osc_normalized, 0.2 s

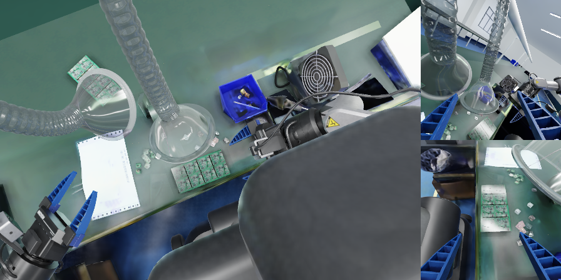R 179 -54 90, 3 77 -64, 100 -4 0, 92. L 243 287 290, 58 -81 1, -65 -45 61, 94. Camera 135 55 950, 14 -6 -99, -39 -92 0

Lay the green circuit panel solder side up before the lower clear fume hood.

[-0.007, -0.008, 0.014, 0.000, 0.000, 0.000, -0.81, 0.000, 0.000, 0.000, 0.000, 0.000, 0.000, -0.84]
